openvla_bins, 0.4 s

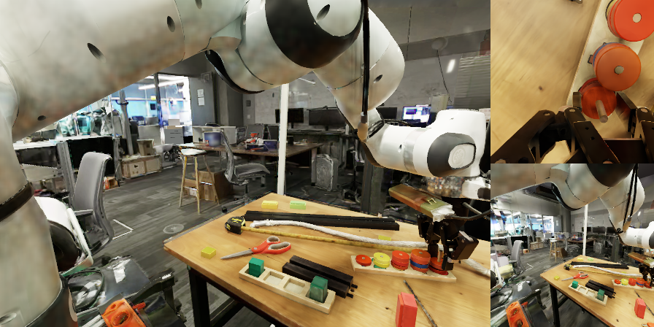R 456 227 570, 3 98 21, -5 -21 98, 35. Camera 395, -3 -98 -21

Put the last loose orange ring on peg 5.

129 128 128 128 127 129 162
